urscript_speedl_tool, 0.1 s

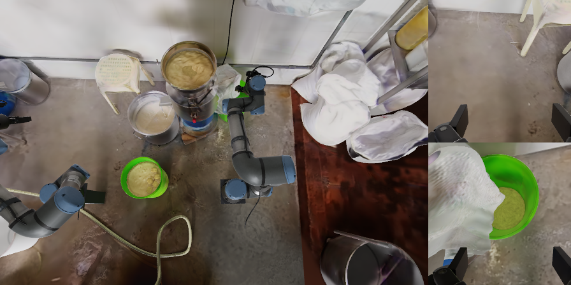R 206 1248 701, -6 94 35, 98 12 -16, 88. L -999 1076 445, -3 88 47, 100 0 5, 88. Camera 1772, 1 96 28, 100 -1 0

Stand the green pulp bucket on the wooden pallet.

speedl(in_tool([0.068, 0.160, 0.391, 0.07, -0.16, 0.28]), a=5) # right
rq_move(0) # right
speedl(in_tool([0.000, 0.000, 0.000, 0.00, 0.00, 0.00]), a=5) # left
rq_move(0) # left
